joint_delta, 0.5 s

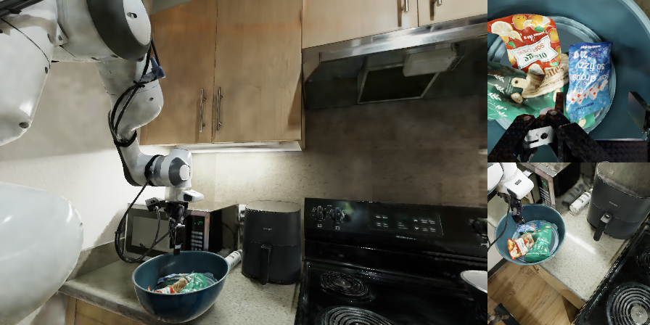R joints 28 11 -10 -125 4 136 55, 526 173 170, -1 1 -100, 62 79 0, 66. Camera -36 -300 428, 93 37 7, 37 -93 3

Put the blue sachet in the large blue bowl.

R507428499487475442524499
